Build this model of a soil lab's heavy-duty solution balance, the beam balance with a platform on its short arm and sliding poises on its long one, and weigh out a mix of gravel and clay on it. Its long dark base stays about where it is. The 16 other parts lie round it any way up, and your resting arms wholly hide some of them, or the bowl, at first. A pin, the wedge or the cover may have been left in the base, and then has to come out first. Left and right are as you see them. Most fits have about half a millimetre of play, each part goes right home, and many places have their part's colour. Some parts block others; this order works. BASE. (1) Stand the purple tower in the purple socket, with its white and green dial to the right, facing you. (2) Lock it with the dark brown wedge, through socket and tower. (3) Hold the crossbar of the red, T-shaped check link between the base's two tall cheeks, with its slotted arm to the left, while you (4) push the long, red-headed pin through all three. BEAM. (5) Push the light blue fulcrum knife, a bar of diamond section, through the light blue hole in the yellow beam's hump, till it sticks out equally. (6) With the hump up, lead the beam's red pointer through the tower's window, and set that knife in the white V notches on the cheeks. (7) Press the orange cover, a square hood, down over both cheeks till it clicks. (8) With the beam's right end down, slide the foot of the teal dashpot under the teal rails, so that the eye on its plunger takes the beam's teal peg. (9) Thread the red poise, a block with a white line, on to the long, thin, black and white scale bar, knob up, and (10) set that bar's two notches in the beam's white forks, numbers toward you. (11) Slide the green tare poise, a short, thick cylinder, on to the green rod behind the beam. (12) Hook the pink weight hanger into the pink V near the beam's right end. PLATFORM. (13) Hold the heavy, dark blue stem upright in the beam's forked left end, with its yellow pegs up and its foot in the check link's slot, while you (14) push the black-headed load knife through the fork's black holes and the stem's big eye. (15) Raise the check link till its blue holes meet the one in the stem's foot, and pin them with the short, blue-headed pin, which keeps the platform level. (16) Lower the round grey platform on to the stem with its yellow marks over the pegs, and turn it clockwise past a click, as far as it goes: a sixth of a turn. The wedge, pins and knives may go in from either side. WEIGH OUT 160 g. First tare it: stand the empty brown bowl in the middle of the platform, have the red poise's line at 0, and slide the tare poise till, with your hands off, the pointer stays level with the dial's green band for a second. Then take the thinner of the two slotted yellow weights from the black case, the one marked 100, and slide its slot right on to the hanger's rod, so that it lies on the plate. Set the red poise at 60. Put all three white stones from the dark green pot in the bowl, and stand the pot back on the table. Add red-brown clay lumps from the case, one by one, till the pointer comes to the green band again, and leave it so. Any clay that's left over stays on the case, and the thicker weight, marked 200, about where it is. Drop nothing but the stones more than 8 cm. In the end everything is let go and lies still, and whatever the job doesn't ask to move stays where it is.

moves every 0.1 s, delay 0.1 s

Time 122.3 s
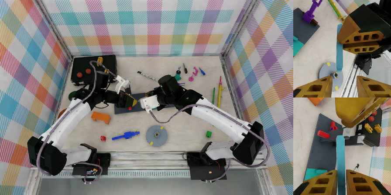C561 R499683352433564537473432568009 L487679344588547508539439431027

L505507510512498505500
L505508511508498503500
L507508509507499502500
L505507509505499501500
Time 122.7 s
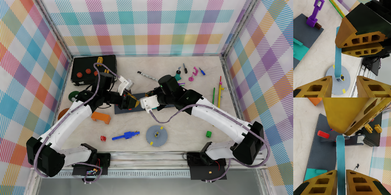C561 R499683352433564537473432568009 L490680344586549513541447426027

L505508509504498501500
L506508509503498501500
L507509508
L505508508
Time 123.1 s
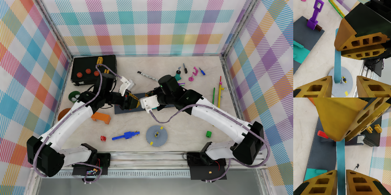C561 R499683352433564537473432568009 L491680345586549514541450424027

L503507509
L503507508
L502508508
L502508508
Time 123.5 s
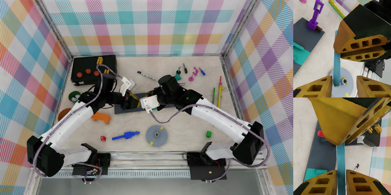C561 R499683352433564537473432568009 L492680345586549515541450423027

L502508507
L501507506
L500505504
L500501502
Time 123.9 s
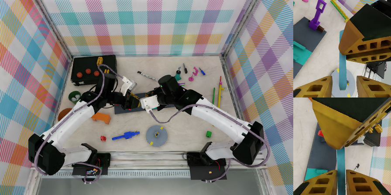C561 R499683352433564537473432568008 L492682347586549515542450424027

hold
hold
hold
L500501500500500500495
L500500500500500500495
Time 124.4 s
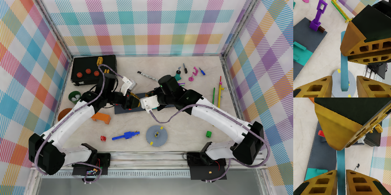C561 R499683352433565537473432568008 L492682347586549516543451424025

L500500500500500500495
L500500500499500500495
L500500500499500500495
L500500500500500500495
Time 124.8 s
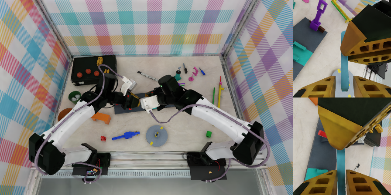C561 R499683352433565537473432568008 L492682347585549516543451424018

L500499500500500500495
L500499499500500500495
L500499500500500500495
L500499500500500500495
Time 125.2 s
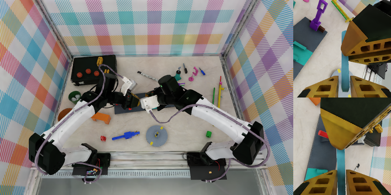C561 R499683352433565537473432568008 L492682347585550516543450424011

L500499499500500500495
L500499500500500500495
L500499500500500500495
L500499500500500500495
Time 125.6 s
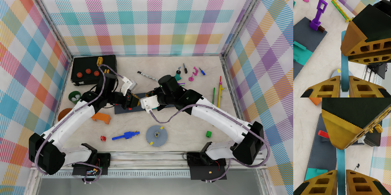C561 R499683352433565537473432568008 L492682347585549516543450424008

L500499500500500500508
hold
hold
hold
L500499500500500500490
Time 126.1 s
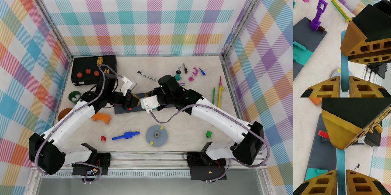C561 R499683352433565537473432568008 L492682347585549516543451424008

hold
hold
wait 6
R500500500500500500523
R500500500500500500523
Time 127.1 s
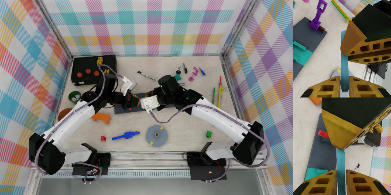C561 R499683352433565537473433568011 L492682347585550516543451424008

R504497499500500500518
R508494497
R514487492
R519481488
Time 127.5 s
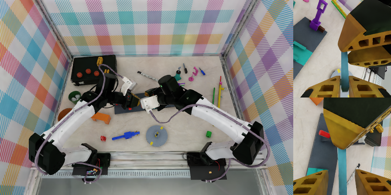C561 R499684351434565536472433569030 L492682347585549516543450424008

R527471484
R532467481
R525477484
R516489489
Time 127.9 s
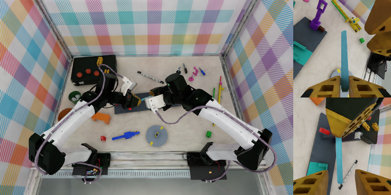C561 R506675348433564538474431568030 L492682347585550516543450425008

R507501493
R505504495
R504502497
R503501497
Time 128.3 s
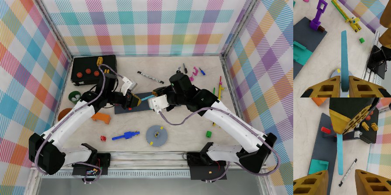C561 R508674346433564537473432568030 L492682347585550516543450425008

R502500498
R502499498
R501499499
hold
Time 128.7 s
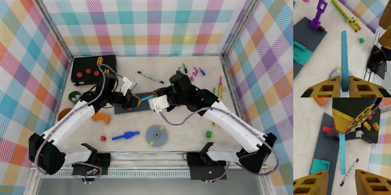C561 R508674346433565536472433569030 L492682347585550516543450425008

hold
hold
hold
hold
hold
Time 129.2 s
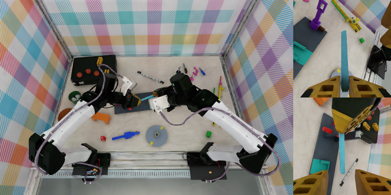C561 R509674346433565537472433569030 L492682347585550516543450425008

hold
R514507501497503498515
R528514502494506497515
R531517501493507496508
R535524497491507494500
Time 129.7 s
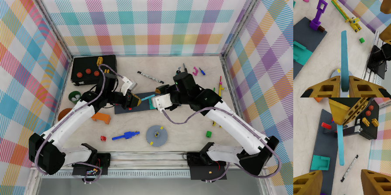C561 R514674348435565539476433571045 L492682347585550516543450425008

R535530495489506493500
R540534496487507492500
R530529494489505493500
R530528493488504494500
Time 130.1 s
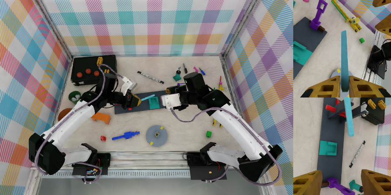C561 R526678349442570541481439577045 L492682347585550516543450425008

R532529492488504494500
R540531493486506493500
R529527492488504494500
R528527490488503495500
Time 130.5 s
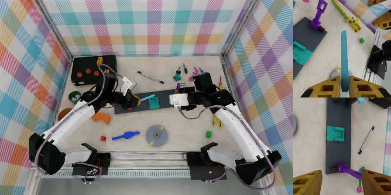C561 R537683350449576540486446583045 L492682347585550516543450425008

R531529490487504495500
R538532491486506494500
R529526490488503495500
R527527489487502495500
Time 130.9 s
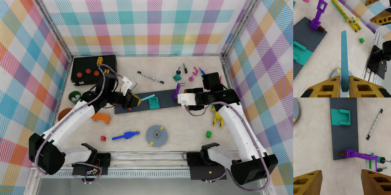C561 R548688351456581539491453588045 L492682347585550516543450425008

R529529489486503495500
R537534491483506495500
R527531490485503496500
R526531489484503496500
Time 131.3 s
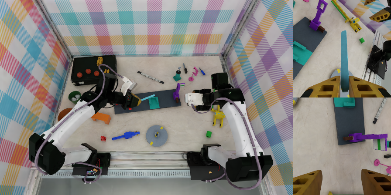C561 R560692351463585537497459591045 L492682347585550516543450425008

R528530489484503496500
R536533489483506496500
R528528489485504497500
R528528488485503496500
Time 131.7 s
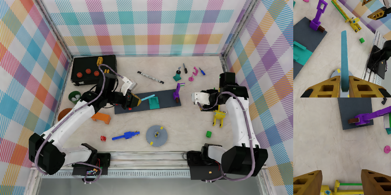C561 R572698352469589533504467594045 L492682347585550516543450424008

R530529487484504496500
R538533488482507495500
R530528487484505495500
R530527487484504495500
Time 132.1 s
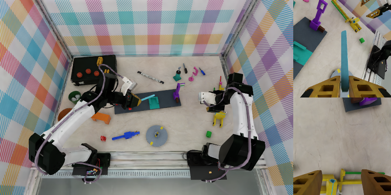C561 R581703353473592528509474596045 L492682347585550516543450424008

R532526487484505495500
R540528488483507495500
R531522489485505495500
R531519491486505495500
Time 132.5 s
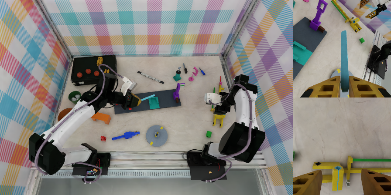C561 R592710351479596519517485597045 L492682347585550516543450424008

R531517494487505495500
R534518494487506495500
R530518493487505495500
R522514493490502496500
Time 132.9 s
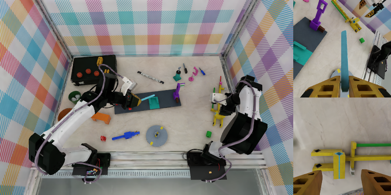C561 R600714351482598513523491597045 L492682347585550516543450424008

R516514495492501496500
R512516495493501497500
R509517496493501497500
R508518494493501498500
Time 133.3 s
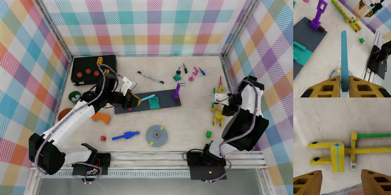C561 R605716352486598511525493597045 L492682347585550516543450424008

R506520493492501499500
R505521491491501500500
R504523490491501500500
R503522488491501500500
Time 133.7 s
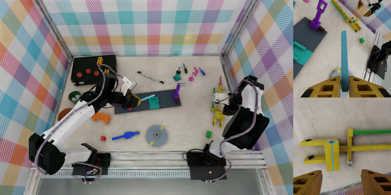C561 R607718353487599512525492596045 L492682347585550516543450424008

R502519487491501500500
R501517487491501501500
R500516488491501501500
R499515487491500501500
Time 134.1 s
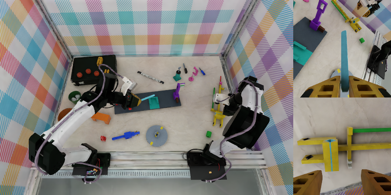C561 R608719353488599512526492596045 L492682347585550516543450424008

R498515487491500501500
R498514487491500501500
R498513489492500501500
R498508492495500501500
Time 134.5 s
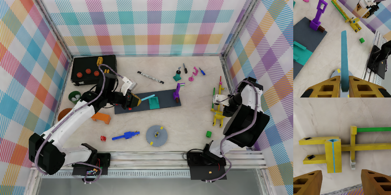C561 R608721352488599508526496596045 L492682347585550516543450424008

R498503494497500500500
R498500496
R498499497
R498499498
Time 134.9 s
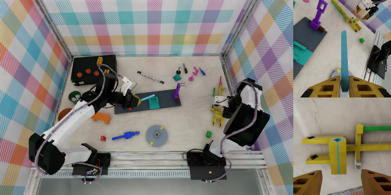C561 R608723351488599505526498597045 L492682347585550516543450424008

R498499498
R498499498
R498499498
R498499498
R499499499
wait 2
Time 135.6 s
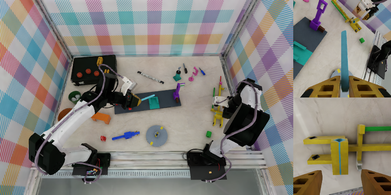C561 R608723350488599504526499597045 L492682347585550516543450424008

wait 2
R498507501
R497514501
R498514502
R501514508503500499500
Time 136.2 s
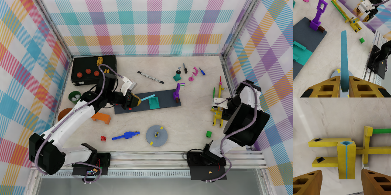C561 R606725347486599501526503596045 L492682347585550516543450424008

R503513512504499498500
R502515512504499498500
R501515512504499498500
R502512512503500499500
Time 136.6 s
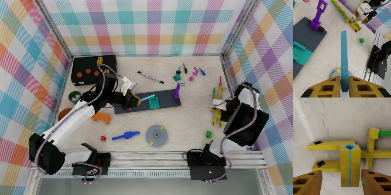C561 R606728347486599501526502597045 L492682347585550516543450424008

R502513512503500499500
R502516512503500499500
R502519512503500499500
R501521512503500499500
R501521511
R501521511
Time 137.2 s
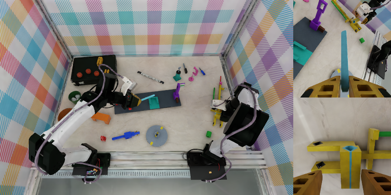C561 R606729347487599502526502596045 L492682347585550516543450424008

R501521511
R501521511
R501521511
R501521511
R501521511
R501521511
R501521511
R501521511
R501521511
R501521511
R501521511
R500500500500500500500
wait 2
R501501502
R501499502
R501496502
R502495504
R503494507502500500500
R503494507
R504493509
R505493512503500499500
R505493513503500499500
R504495511
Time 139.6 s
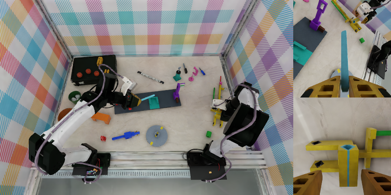C561 R606728348487599503526501596045 L492682347585550516543450424008

R504496510
R503497509
R503497509
R502498507
